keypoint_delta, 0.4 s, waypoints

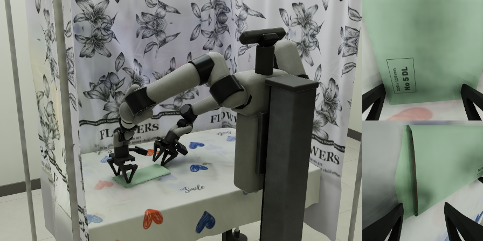R -95 797 1836, -49 78 -38, -61 -62 -49, 49. L -231 806 1701, 2 100 -5, 59 -5 -81, 87. Camera 824, 0 32 95, 100 0 0

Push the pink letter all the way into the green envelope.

R494497497506504504499500499 L516500483472513536490488513
